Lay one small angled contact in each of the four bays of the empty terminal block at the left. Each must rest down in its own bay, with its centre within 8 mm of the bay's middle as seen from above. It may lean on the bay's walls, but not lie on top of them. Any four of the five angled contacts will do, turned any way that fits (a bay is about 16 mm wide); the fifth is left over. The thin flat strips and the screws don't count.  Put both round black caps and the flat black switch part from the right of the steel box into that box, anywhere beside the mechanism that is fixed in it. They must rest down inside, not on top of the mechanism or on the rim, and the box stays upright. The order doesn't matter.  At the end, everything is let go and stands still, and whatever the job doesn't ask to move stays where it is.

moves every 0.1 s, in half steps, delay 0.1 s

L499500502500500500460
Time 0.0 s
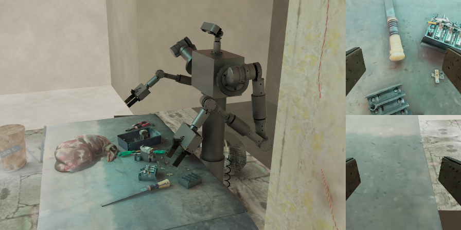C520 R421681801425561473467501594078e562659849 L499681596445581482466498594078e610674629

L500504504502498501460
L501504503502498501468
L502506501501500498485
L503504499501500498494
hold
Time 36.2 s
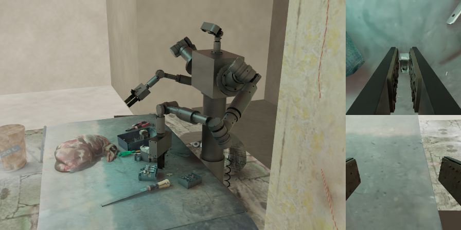C520 R421681801425561473467501594078e562659849 L486709632500600499546501589009e544626563

L500500500500500500495
L500500500500500500495
L499500502500500500495
L500500500500500500495
L500496500500500500506
L500492500
L500486500
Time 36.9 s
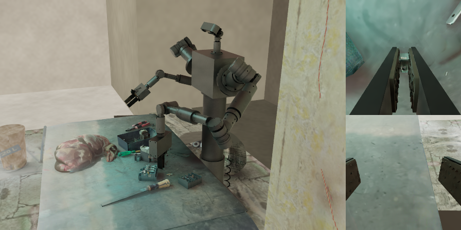C520 R421681801425561473467501594078e562659849 L486709632500600499546501589008e544626563

L500482500
L503478497497516497500
L506476496494532493500
L503486497497520497500
L498494499
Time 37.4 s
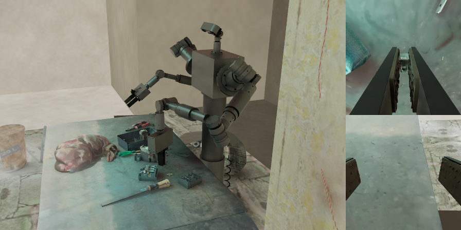C520 R421681801425561473467501594078e562659849 L486705631502600497557501582008e542624563

hold
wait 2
L516498485500504500500e519498488
L560490448501510498500e572490461
L611480407500518496500e628474437
L646466384496526494500e667448430
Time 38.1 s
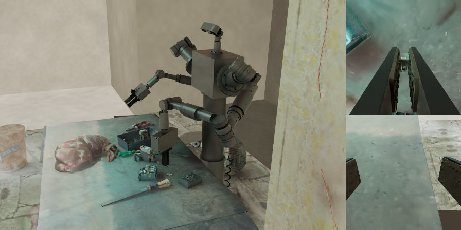C520 R421681801425561473467501594078e562659849 L495702624503600498563500578008e551621558

L654456389492528493500e666426444
L636454414490526492500e635422465
L589468445492518493500e581442483
L536488479497506497500e530476494
L508498495
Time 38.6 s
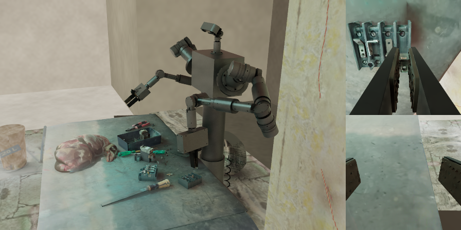C520 R421681801425561473467501594078e562659849 L526692603507599491579500562008e583606547

hold
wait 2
L500510500
L499518502
L500520500
L500522500
